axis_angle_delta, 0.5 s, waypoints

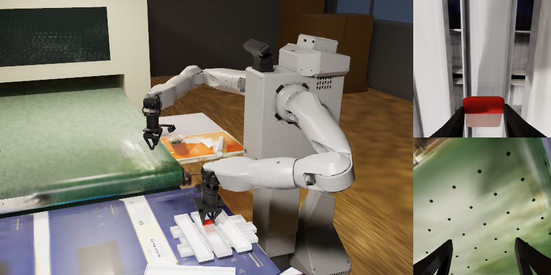R 525 -251 193, 0 0 -100, 48 88 0, 62. L 431 276 71, 1 -17 -98, -100 -5 0, 39. Base. Camera 887 1660 936, -29 -89 -34, -95 31 0

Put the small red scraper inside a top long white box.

right position: 0.0 0.0 0.0; rotation: 0.18 -0.15 0.97 0.1; gripper: 6.1
left position: -0.1 -0.1 -1.2; rotation: -0.31 0.95 -0.11 0.2; gripper: 3.6
base: 0.0 0.0 0.0
